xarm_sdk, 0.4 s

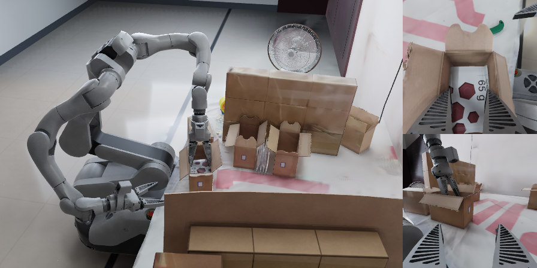R 225 -309 106, 81 55 -17, 56 -83 0, 119. L 374 -108 125, 5 -34 -94, -99 -14 0, 76. Camera 535 -1546 1286, -9 82 -56, 99 11 0
right.set_servo_cartesian([225.2, -309.0, 105.7, -179.5, -80.1, 33.7])
right.set_gripper_position(843)
left.set_servo_cartesian([374.4, -107.5, 124.9, -180.0, -20.3, -82.1])
left.set_gripper_position(538)

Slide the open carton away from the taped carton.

right.set_servo_cartesian([225.0, -309.2, 105.6, -179.5, -80.1, 33.6])
left.set_servo_cartesian([375.7, -121.9, 124.1, -180.1, -19.8, -98.7])
left.set_gripper_position(585)
